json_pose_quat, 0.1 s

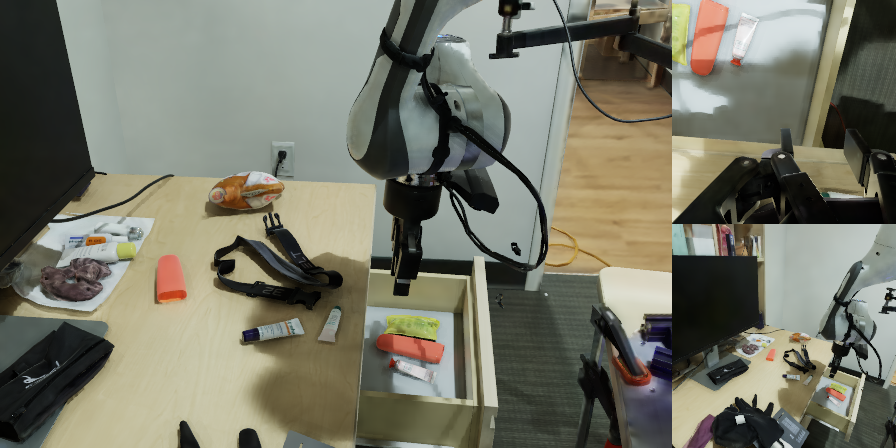R 403 -260 50, 7 2 -100, -21 98 1, 42. Camera 315 563 631, 18 -84 -51, -98 -21 0
{"arm": {"position": [0.403, -0.260, 0.050], "rotation": [0.036, -0.106, 0.994, 0.007], "gripper": 0.042}}

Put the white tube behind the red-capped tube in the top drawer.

{"arm": {"position": [0.439, -0.232, 0.056], "rotation": [0.025, -0.158, 0.987, 0.000]}}
